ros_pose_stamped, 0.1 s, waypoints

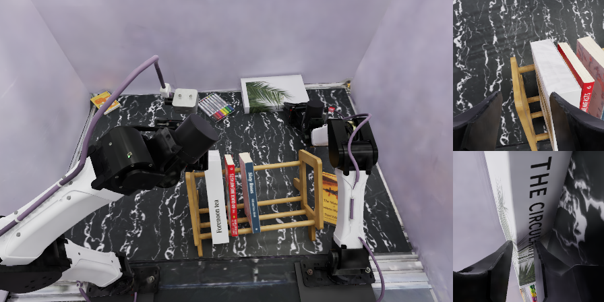R 619 -262 34, 94 8 -35, -34 -2 -94, 21. L 217 84 338, 81 -10 -58, -12 -99 0, 50. Camera -119 4 830, 56 -1 -83, -4 -100 -2
right_pose: {position: {x: 0.6191, y: -0.2624, z: 0.0338}, orientation: {x: -0.602, y: 0.557, z: -0.387, w: 0.422}}
right_gripper: {position: 0.0213}
left_pose: {position: {x: 0.2172, y: 0.0836, z: 0.3383}, orientation: {x: 0.887, y: -0.055, z: 0.457, w: 0.027}}
left_gripper: {position: 0.0498}

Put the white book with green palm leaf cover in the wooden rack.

right_pose: {position: {x: 0.5942, y: -0.2519, z: 0.0311}, orientation: {x: -0.612, y: 0.556, z: -0.377, w: 0.417}}
right_gripper: {position: 0.0199}
left_pose: {position: {x: 0.2174, y: 0.0830, z: 0.3375}, orientation: {x: 0.885, y: -0.054, z: 0.462, w: 0.026}}
left_gripper: {position: 0.0489}
